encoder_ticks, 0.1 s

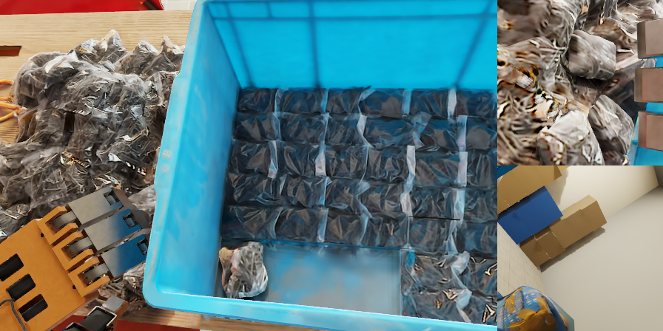R joints 99 -83 -140 -58 -113 128 151, 326 -426 123, 93 2 -37, 0 100 4, 114, tips -129 -30 147, -226 -162 112, -204 -195 108, -175 -220 96. L joints -74 -93 -118 108 -103 -77 -75, 426 244 94, 13 5 -99, 99 -4 13, 62, tips -134 56 132, -156 127 129, -131 154 128, -103 176 117. Camera 389 -72 758, 32 22 -92, 17 -97 -17
3174,1108,459,1393,763,3504,3765,114,-129,-30,147,-226,-162,112,-204,-195,108,-175,-220,96,1203,991,709,3273,876,1176,1199,62,-134,56,132,-156,127,129,-131,154,128,-103,176,117

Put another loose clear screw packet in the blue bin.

3174,1104,458,1398,763,3506,3766,114,-129,-30,147,-225,-162,112,-203,-194,109,-175,-220,96,1202,990,720,3221,882,1172,1272,61,-134,56,132,-156,127,129,-132,155,128,-103,176,117
